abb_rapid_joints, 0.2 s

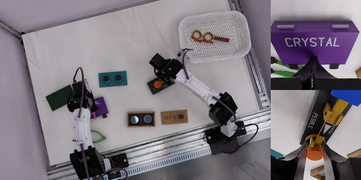R joints 33 121 103 -70 10 90, 344 -72 79, 11 -14 -98, -83 -55 -2, 23. L joints 0 100 68 -53 -2 -4, 291 309 55, 9 1 -100, 7 -100 -1, 0. Camera 219 108 1322, 8 -2 -100, -26 -97 0
T_ROB_R: MoveAbsJ [33.3,121.3,102.7,-69.8,9.7,89.6], vmax, fine, tool0;
T_ROB_R: g_MoveTo 22.8;
T_ROB_L: MoveAbsJ [-0.1,100.2,68.0,-53.0,-2.2,-3.7], vmax, fine, tool0;
T_ROB_L: g_MoveTo 0.0;

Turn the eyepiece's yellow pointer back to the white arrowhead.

T_ROB_R: MoveAbsJ [33.6,122.5,102.4,-68.6,9.1,88.4], vmax, fine, tool0;
T_ROB_R: g_MoveTo 23.6;
